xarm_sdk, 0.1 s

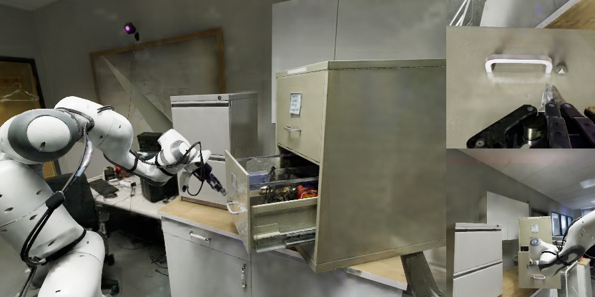R 559 -62 282, 43 -47 -77, 72 69 -1, 1. Camera -183 -552 695, 81 53 -24, 54 -84 -4
arm.set_servo_cartesian([559.4, -61.7, 281.6, -179.4, 39.6, 133.9])
arm.set_gripper_position(6)

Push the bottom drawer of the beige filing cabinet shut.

arm.set_servo_cartesian([575.7, -71.3, 285.2, -179.8, 40.1, 133.8])
arm.set_gripper_position(0)
